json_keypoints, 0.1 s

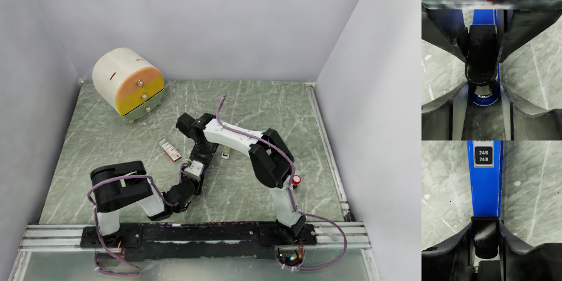R 260 -3 46, 14 -8 -99, -43 -90 1, 28. L 227 12 18, 86 -41 -30, -43 -90 0, 37. Camera -186 4 948, 52 -4 -85, -2 -100 4
{"right": {"points": [243.2, 5.9, 164.1, 269.9, 18.1, 45.3, 249.3, -24.8, 45.8]}, "left": {"points": [123.9, 61.4, 53.5, 215.0, -13.8, 18.0, 239.6, 37.8, 17.9]}}

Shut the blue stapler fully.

{"right": {"points": [237.6, 9.8, 152.6, 259.9, 20.2, 33.2, 242.2, -18.5, 34.1]}, "left": {"points": [123.2, 62.7, 53.1, 222.5, 5.1, 16.8, 231.0, 23.2, 16.9]}}
